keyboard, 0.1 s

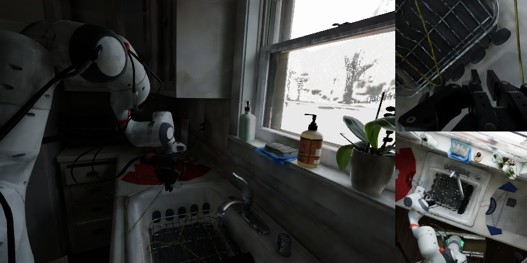R -115 441 786, 9 100 -3, -90 10 42, 16. Camera 517, 1 22 98, 100 -3 0

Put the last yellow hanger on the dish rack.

> a13 r2 w21 i1 e2 x1
